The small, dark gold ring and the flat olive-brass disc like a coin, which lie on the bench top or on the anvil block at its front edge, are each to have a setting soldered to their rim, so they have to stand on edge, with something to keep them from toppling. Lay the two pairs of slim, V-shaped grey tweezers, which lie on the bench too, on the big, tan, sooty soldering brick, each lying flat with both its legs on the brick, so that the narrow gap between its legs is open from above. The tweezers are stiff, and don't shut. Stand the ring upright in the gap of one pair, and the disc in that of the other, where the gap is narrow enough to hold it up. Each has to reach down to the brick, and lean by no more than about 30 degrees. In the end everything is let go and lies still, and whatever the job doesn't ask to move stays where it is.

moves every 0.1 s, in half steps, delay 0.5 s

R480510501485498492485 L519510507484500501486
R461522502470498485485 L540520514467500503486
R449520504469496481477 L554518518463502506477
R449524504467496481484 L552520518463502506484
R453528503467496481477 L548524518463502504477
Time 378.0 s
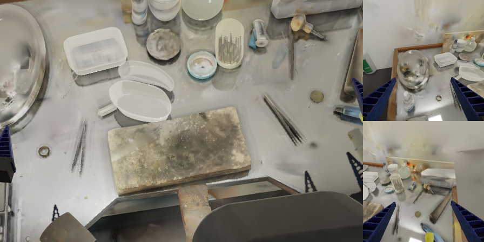C563 R576692377460529587591501542104e617699264 L418693353509528596600498491104e414697230

R457528503467496481484 L544528519461502504484
R459534504465496480477 L542532517461502504477
R459534504465496480484 L540532516461502504484
R463538502466496483486 L538536514461500504486
R465540503466496483493e464444577 L536536516461500504493
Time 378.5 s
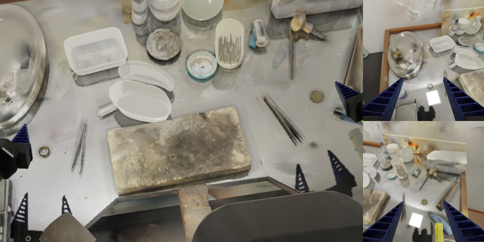C563 R566699377466559573590500543069e620690284 L429700356507558581600498493069e406690249

R465546503464498482500e458442572 L536540514459500504500e521448588
R473544504465498478500 L532542513461500504500e526446583
R471548502465498480500 L525544510461500506500
R471548502464498482500 L529546509461500504500
R484530500478500488500e466462533 L517528507475500502500
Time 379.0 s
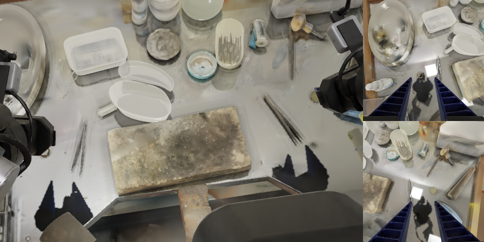C563 R556709377475584548589500546041e612679308 L439710360505584555600499493041e407680275

R488526500483500491500e476460525 L512524504480500501500e517466533
R495530503481500489500 L512528504477500503500e521460536
R486532500481498491500 L507528505479498505500
R492522501485500492500 L510522504484498501500
R494518499489500492500e473472516 L506516501488500500500
